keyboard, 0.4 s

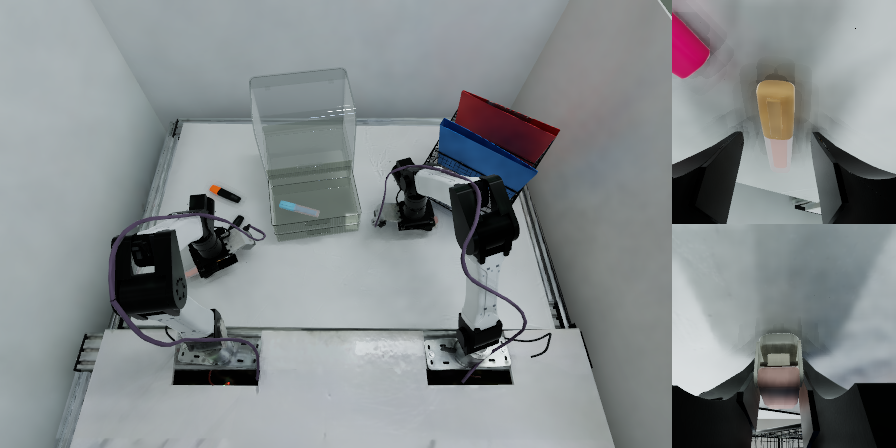R 265 954 522, 15 99 2, -10 -1 100, 26. L -359 950 389, -7 99 7, 47 10 -87, 53. Camera 965, 0 88 48, 100 0 0

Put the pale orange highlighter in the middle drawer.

R> x11 L> d2 x44
